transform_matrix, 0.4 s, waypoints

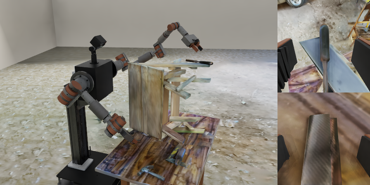R 299 -23 28, 50 52 -69, 72 -69 1, 72. L 725 335 745, 72 -31 -62, -39 -92 0, 58. Camera 946 -1676 1093, -32 88 -34, 94 34 0
right matrix: 0.478 0.719 0.504 0.299 0.501 -0.695 0.517 -0.023 0.722 0.006 -0.692 0.028; gripper: 0.072
left matrix: 0.569 -0.394 0.722 0.725 -0.247 -0.919 -0.307 0.335 0.785 -0.004 -0.620 0.745; gripper: 0.058

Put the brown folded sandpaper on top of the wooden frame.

right matrix: 0.477 0.722 0.501 0.297 0.503 -0.692 0.518 -0.024 0.721 0.005 -0.693 0.022
left matrix: 0.570 -0.394 0.721 0.725 -0.249 -0.919 -0.305 0.335 0.783 -0.006 -0.622 0.742; gripper: 0.057
